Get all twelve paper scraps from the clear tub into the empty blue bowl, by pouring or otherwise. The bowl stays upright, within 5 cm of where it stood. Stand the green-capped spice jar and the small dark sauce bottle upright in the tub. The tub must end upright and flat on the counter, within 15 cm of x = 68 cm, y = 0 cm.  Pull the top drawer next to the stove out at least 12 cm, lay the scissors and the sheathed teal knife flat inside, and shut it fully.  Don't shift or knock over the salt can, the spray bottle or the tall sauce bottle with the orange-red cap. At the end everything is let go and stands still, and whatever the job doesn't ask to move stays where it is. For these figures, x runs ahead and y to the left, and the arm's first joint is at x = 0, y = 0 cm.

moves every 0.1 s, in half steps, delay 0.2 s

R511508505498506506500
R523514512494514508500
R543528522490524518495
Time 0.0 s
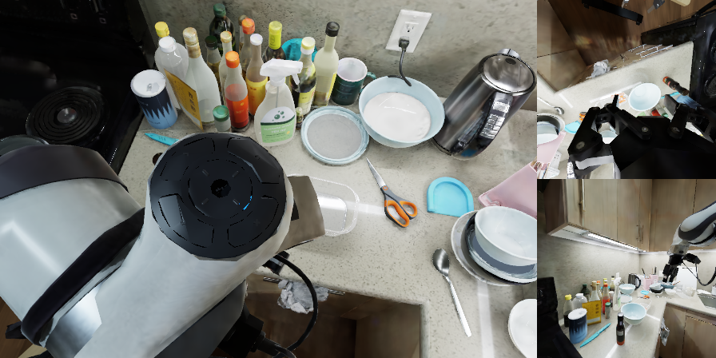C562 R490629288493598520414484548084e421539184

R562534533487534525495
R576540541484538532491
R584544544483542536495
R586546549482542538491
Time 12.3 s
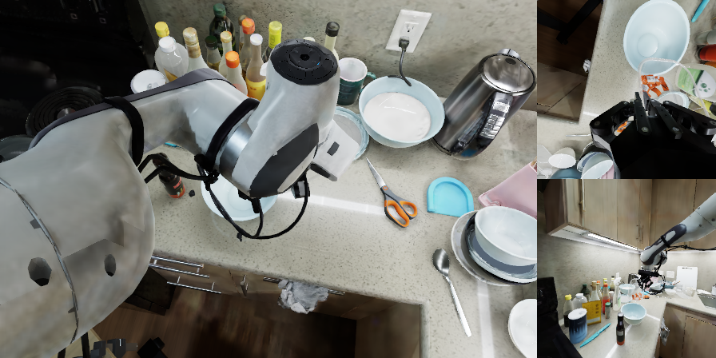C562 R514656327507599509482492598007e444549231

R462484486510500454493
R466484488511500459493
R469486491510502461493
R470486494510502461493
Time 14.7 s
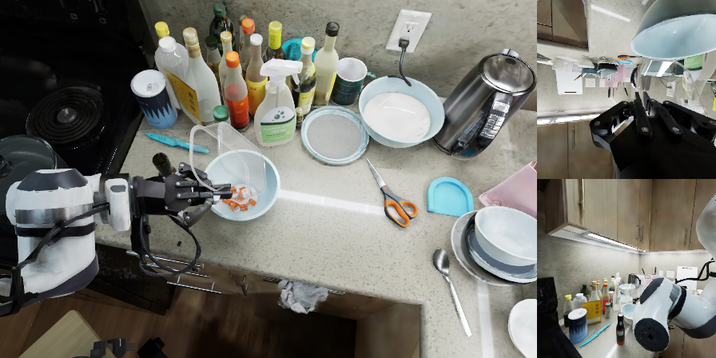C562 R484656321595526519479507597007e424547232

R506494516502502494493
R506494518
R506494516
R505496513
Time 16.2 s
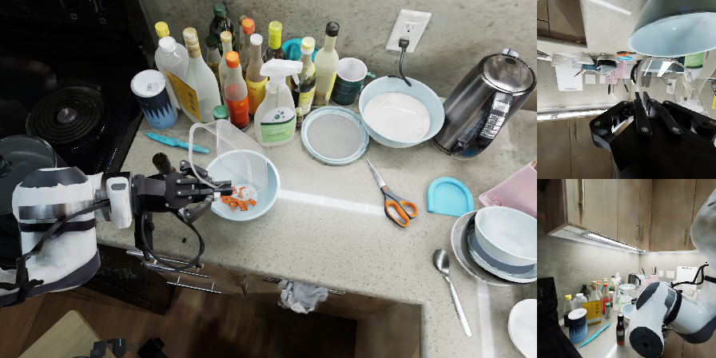C562 R485656323596522518480506598007e423549235

R556494476503512555493
R551490471501514559493
R539490475502514562493
R529490482503514560493
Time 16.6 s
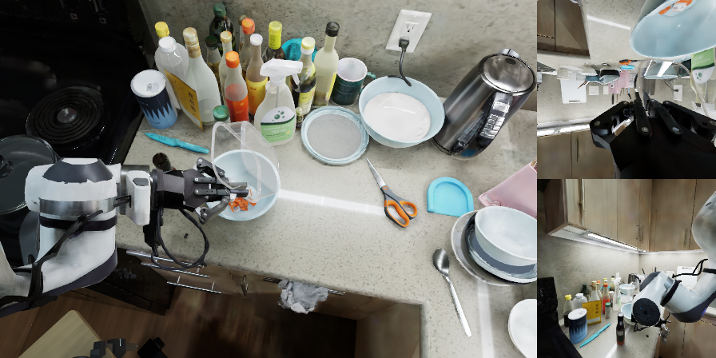C562 R493657322592537514485500599007e427546230

R522494488505514561493
R518496492506514559493
R517496496508514558493
R516496498511514557493
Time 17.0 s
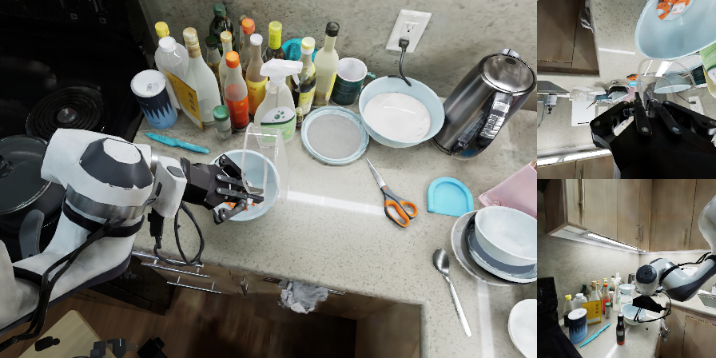C562 R499656318579561506496496600007e432543223

R515496500512514555493
R517494501512514555493
R519492501514514554493
R521492502517514553493
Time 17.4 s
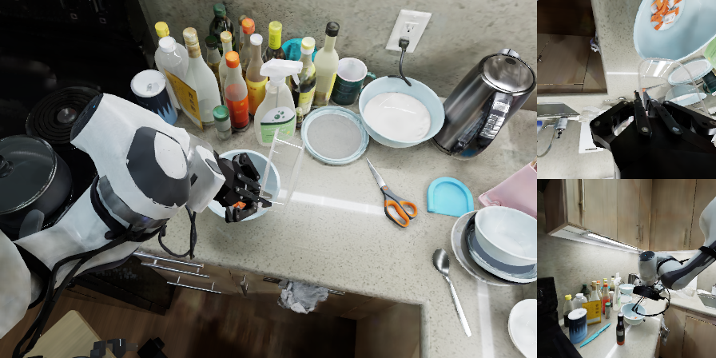C562 R503657316558582500511493599007e435543220

R527492503520512552493
R532494500520512550493
R542496498523512549493
R549500497524512547493
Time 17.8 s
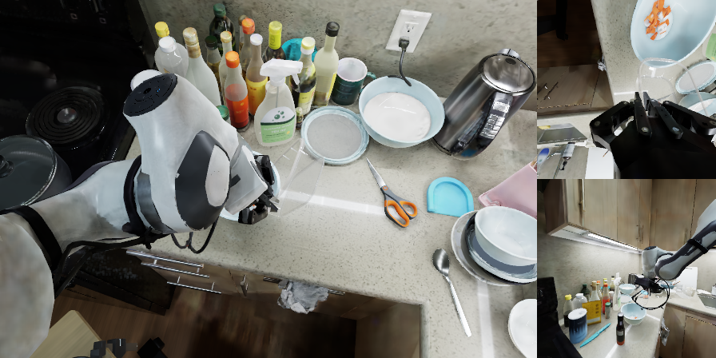C562 R505658314537593500522492597007e437543219

R556508495527512544493
R560514492530514543493
R560522492530512543493
R558526490531512541493
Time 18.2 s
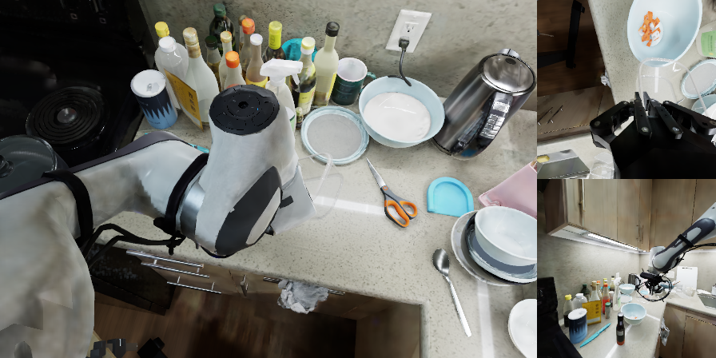C562 R511659311512599507533489594007e440543219

R554532490530512543493
R550534490530512543493
R546536493532512544493
R545538497532512544493
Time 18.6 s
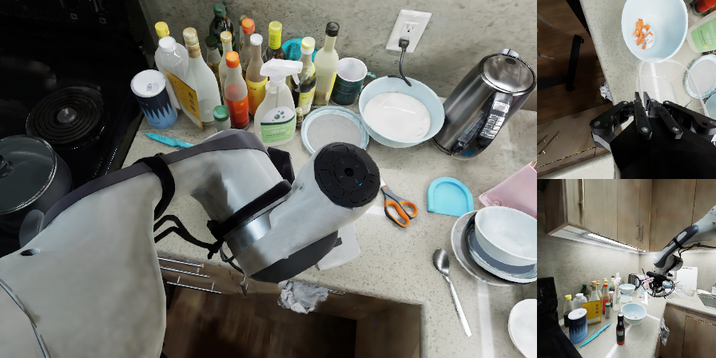C562 R517664307491597521543485589007e445545222

R542542498532512544493
R540544502532512544493
R540550504534512542493
R540554504534514542493
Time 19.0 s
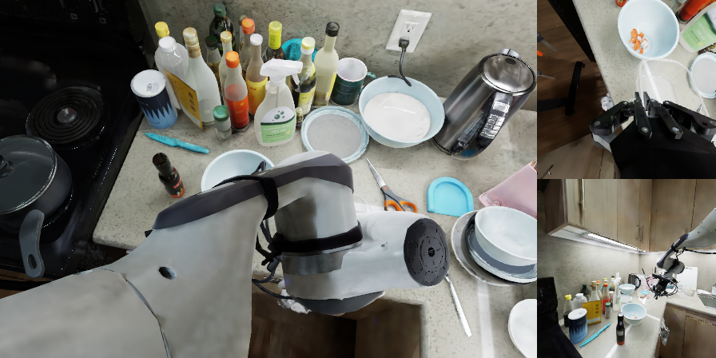C562 R521671303471589535553485583007e453550227

R537556505531512539493
R536556506527510533493
R531538513521508522493
R527534518514506512493
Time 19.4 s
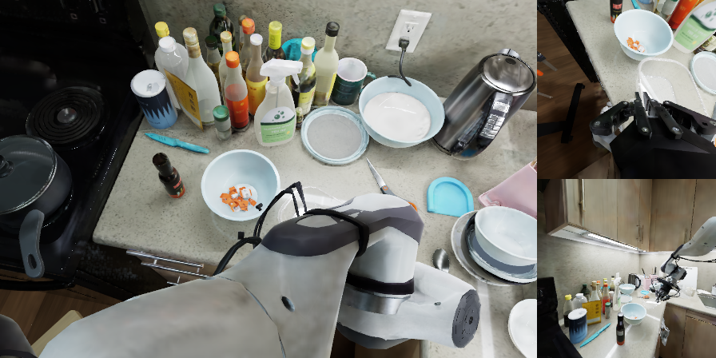C562 R524682300454574549562488577007e465558232

R522526520511504505493
R518520520510502502493
R517516516509502499493
R519512512509504499493
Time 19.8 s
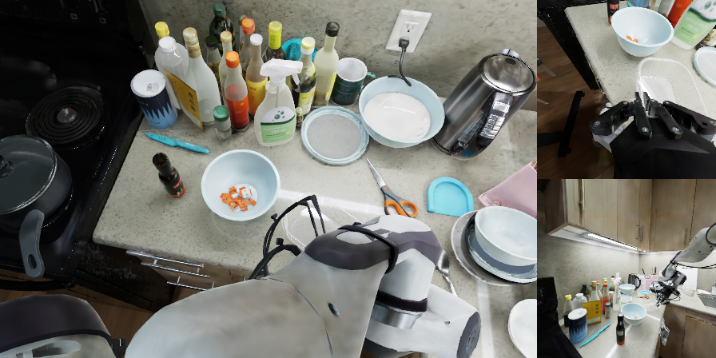C562 R525688301451570551564489576007e471564235

R522510509509504499493
R522510509509504499493
R522510509509504499493
R522512509509504499493
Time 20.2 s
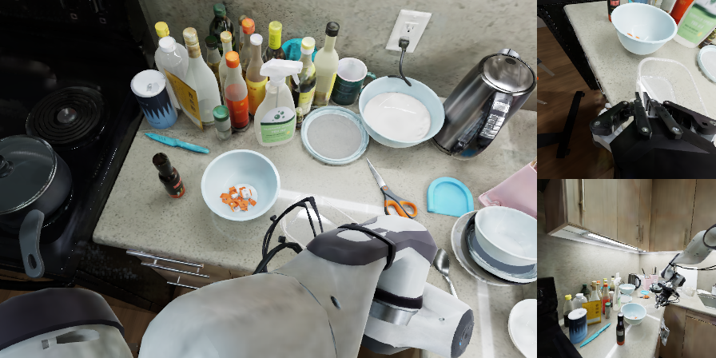C562 R524691301450570551563490577007e472566236

R522510509509506499493
R521508507507506499493
R519506506507506499493
R519504506505504498493
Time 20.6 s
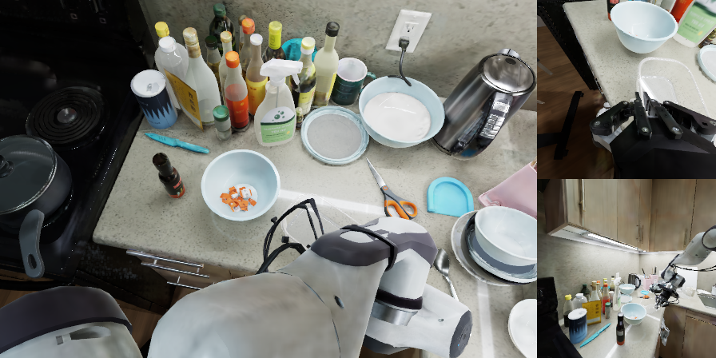C562 R524693302450569552563489577007e473567236

R519504506505504498493
R519504506505506498493
R517504505504504500493
R514502502
R510502502
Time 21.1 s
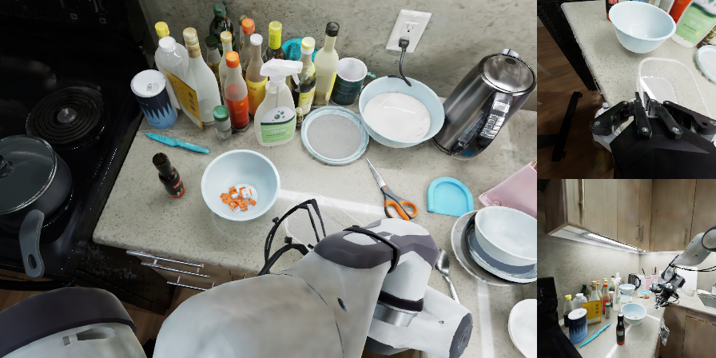C562 R525693302450568553564488576007e474568236

R504502502
hold
hold
hold
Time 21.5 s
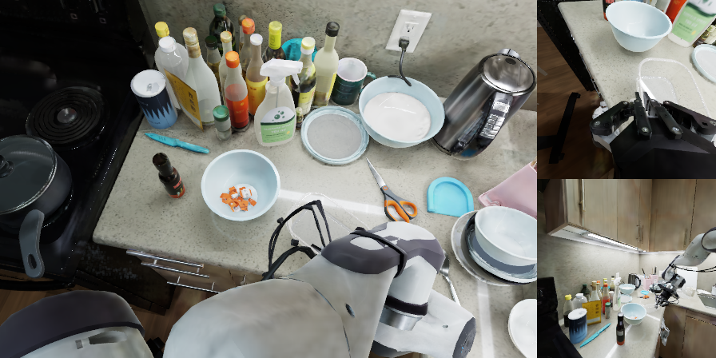C562 R527693303451568555565487575007e475568236

R498502499501500498533
R498502499501500498533
R498502499500500500532
R498498499500502500523
R498496499500502500514
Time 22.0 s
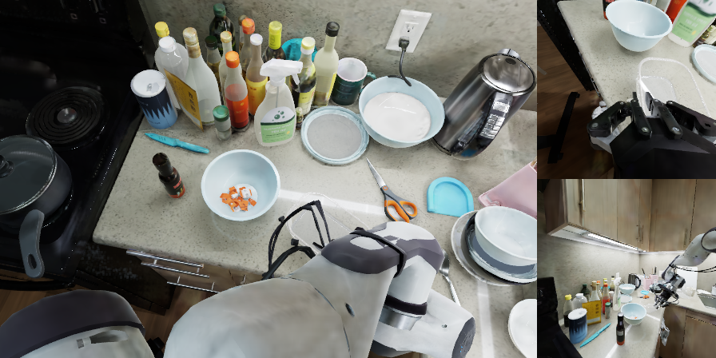C562 R527694303451568555564486575022e475568236

R500494500
R499494497
R499494497
R499494497
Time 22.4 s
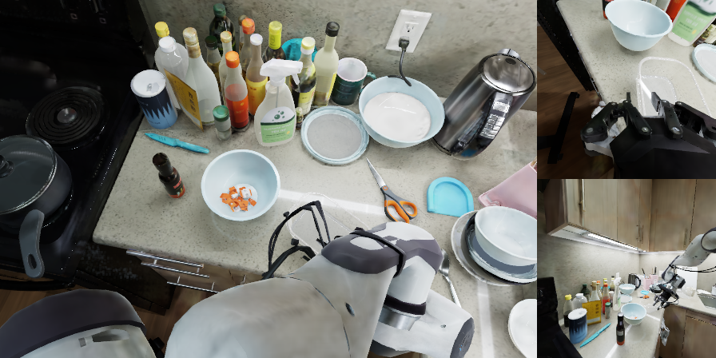C562 R527694303451568555565486575040e475568236

R499494497
R499494497
R499494497
R497494497
R502478490
R506462485
R511442479
R512428472497498501500
R494416474499488497500
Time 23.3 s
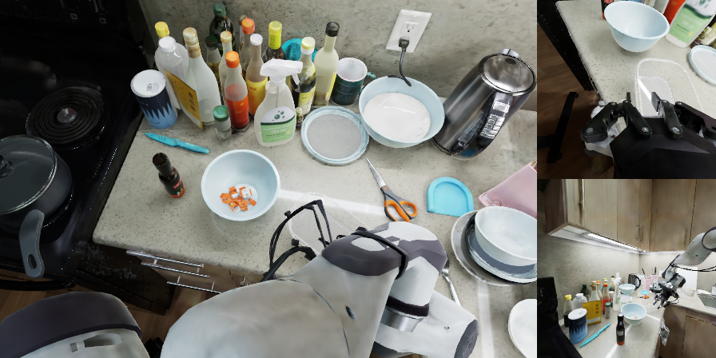C562 R529690303453568556565484574040e474566235

R474410478499480491500
R449412487502470484500
R431414495503462477500
R417424502504456474500
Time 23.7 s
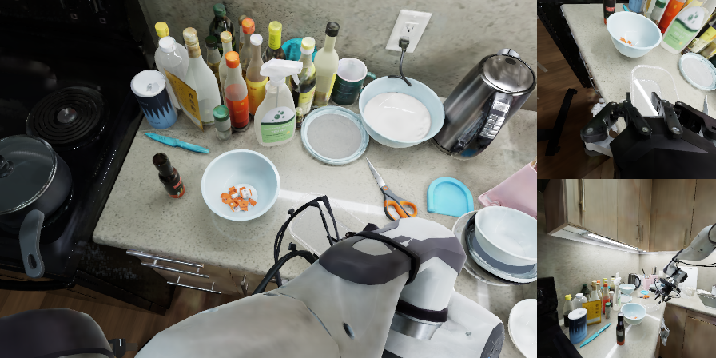C562 R531680301454570555561480576040e470561231

R413432505504456469500
R415442506506456466500
R417448507506456464500
R416452508506454464500
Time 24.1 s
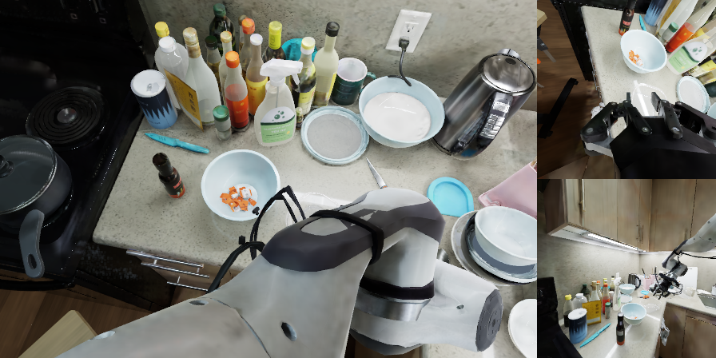C562 R521668303453574549543471586040e461553227

R416456508506454464500
R418458509505454463500
R417460511505454463500
R419460512505454463500
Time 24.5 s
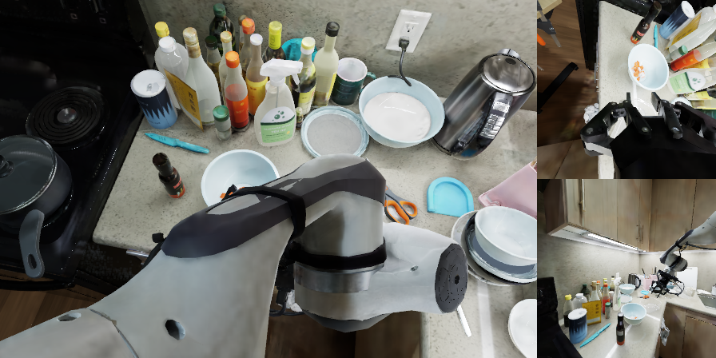C562 R508659307457580542515461591040e450546220

R418460514506454464500
R418464514506454464500
R420466514506454464500
R420470516506454464500
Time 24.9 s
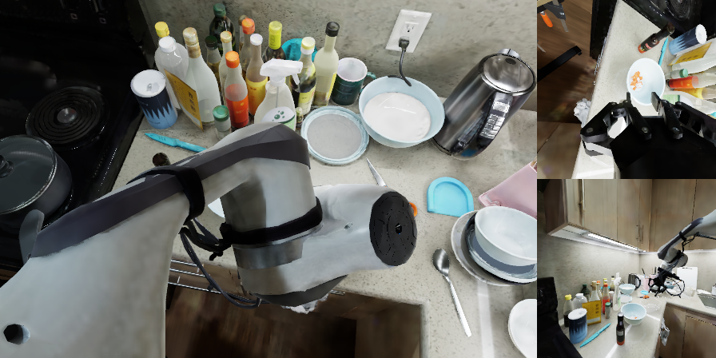C562 R497653311462585537492458590040e443542214

R421470519505454461500
R422474520505454461506
R422476521505454461506
R424480522506454464507
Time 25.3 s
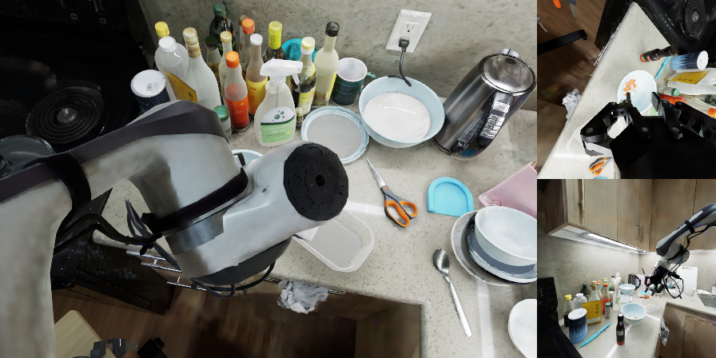C562 R484648315470590533466458584041e436540208

R427482524506454464500
R429486525506454464500
R433490526506454464500
R435494527508454464500
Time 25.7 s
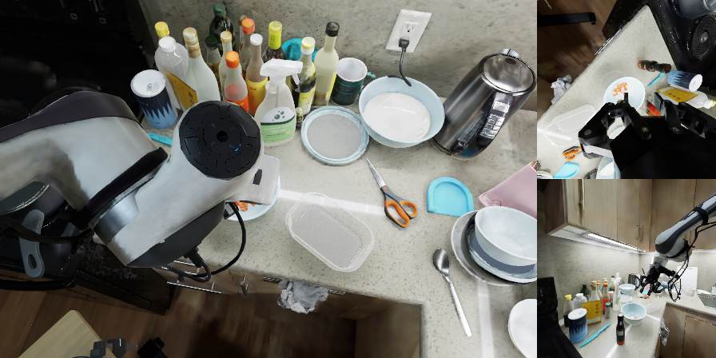C562 R472644320479593531442463573048e431539203

R436498528508454464500
R440502529509454463507
R442506530509454463507
R444510531509454463508
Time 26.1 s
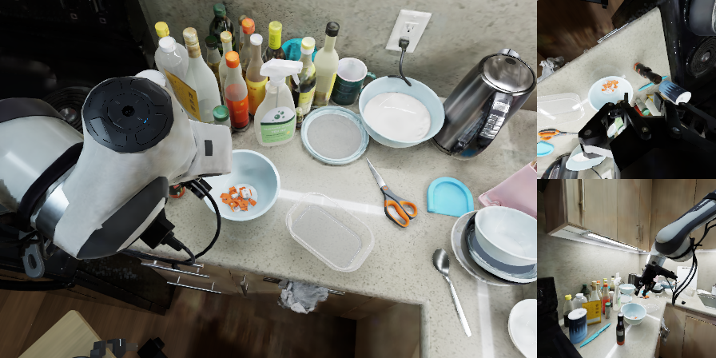C562 R460643325490594532421473554050e427539201

R444514531510452465500
R448518532510452465500
R451524534509454467500
R469522528506466474500
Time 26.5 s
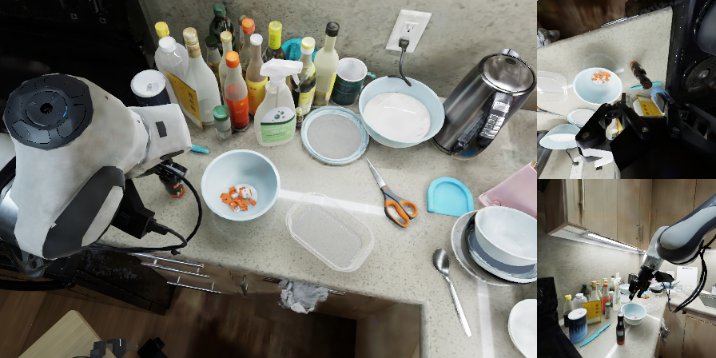C562 R451644329497593536409483537058e426539201

R475528529505470478500
R482532532503474482500
R484534532505476483500
R488530528503480488500
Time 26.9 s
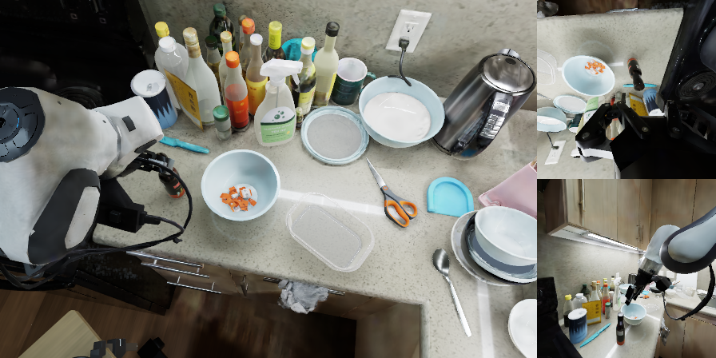C562 R445646332503592540403493522058e425539202

R494530526501486492500
R497526523499490493500
R499526523499492493500
R499526523500492496500
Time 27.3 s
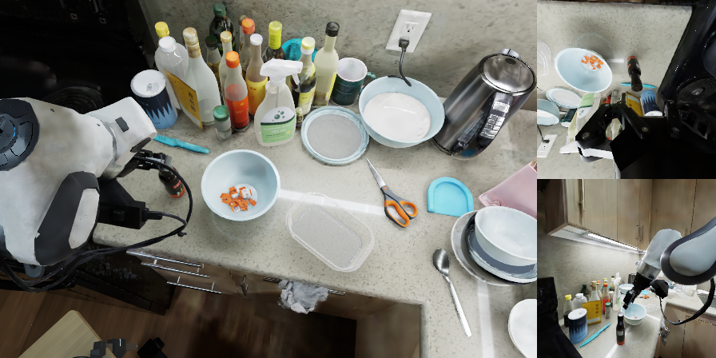C562 R444649334504591542401497515058e425539205

R500526526499494497500
R503528525
R501522524
R502516522
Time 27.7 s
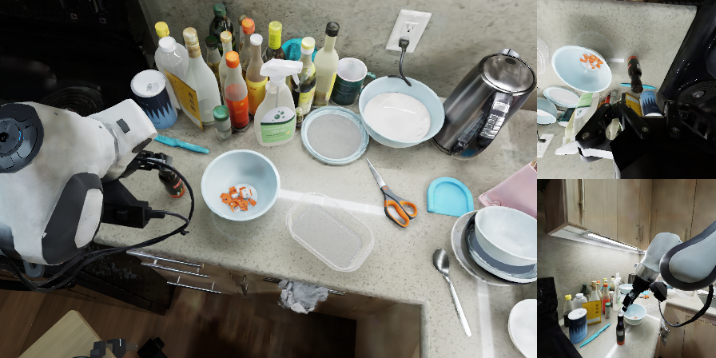C562 R443652335504591542401499513058e426539208

R502510522
R502506522
R502506522
R502506522
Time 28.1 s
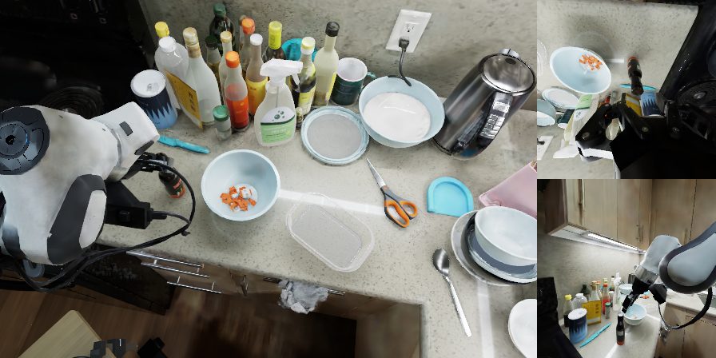C562 R443654336504591542401498513058e427540209

R500506520
R502506516
R502504510
R503502503
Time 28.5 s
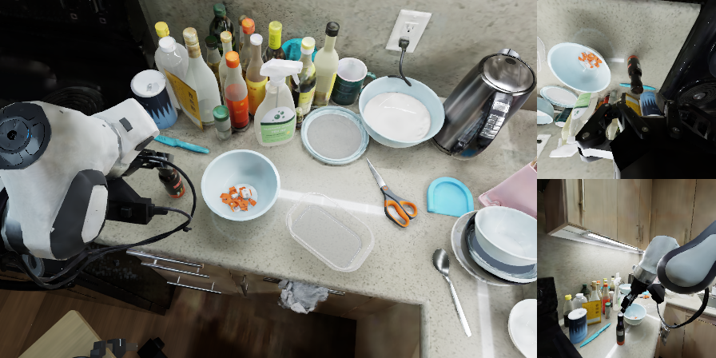C562 R443654337504591542401499512058e427540211

hold
R502496496
R500496496
R500496496
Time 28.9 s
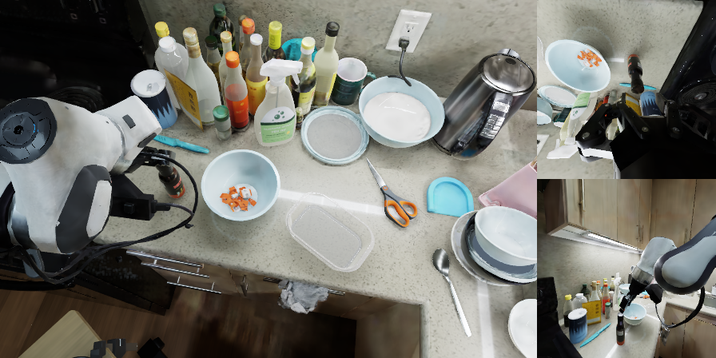C562 R444655339504591542401500511058e428540213

R500496496
R500496496
R500496496
R500496496
R500498496
R500498496
R500500496
R500500494
R500502494
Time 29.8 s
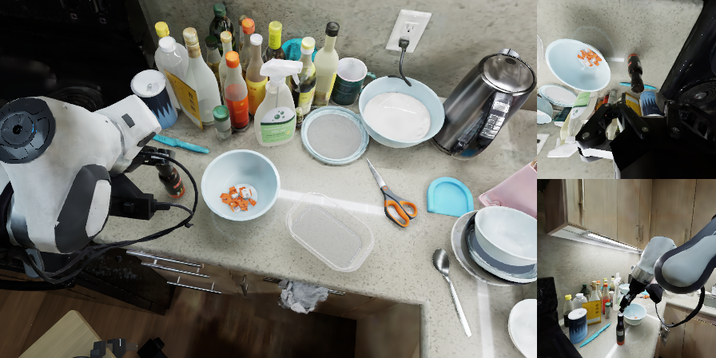C562 R444654339504591542401500511058e427540212

R500502494
R500518500
R499534508
R500556520
R501574533
R502584542
